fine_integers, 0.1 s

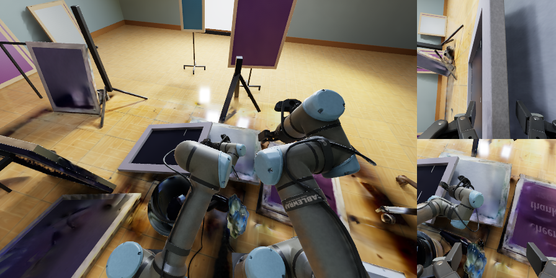R 375 -284 600, 48 1 -88, 3 -100 0, 88. L 721 11 170, 49 74 -46, -10 -48 -87, 59. Camera -109 -35 1099, 70 1 -72, 4 -100 2
37530,-28385,59957,-30403,-417,-7765,8758,72121,1099,17036,-20436,4197,-4724,5912

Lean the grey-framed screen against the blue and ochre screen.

37530,-28385,59959,-30403,-417,-7765,8760,72540,1535,16812,-20435,4200,-4712,5921
